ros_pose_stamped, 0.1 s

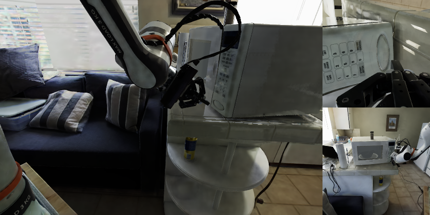R 556 -207 640, 61 -61 -51, -34 38 -86, 0. Camera 22 -376 863, 75 51 -43, 58 -82 3
pose: {position: {x: 0.5556, y: -0.2074, z: 0.6400}, orientation: {x: -0.322, y: 0.808, z: -0.452, w: 0.196}}
gripper: {position: 0.0000}

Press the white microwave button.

pose: {position: {x: 0.5489, y: -0.2094, z: 0.6305}, orientation: {x: -0.328, y: 0.822, z: -0.433, w: 0.174}}
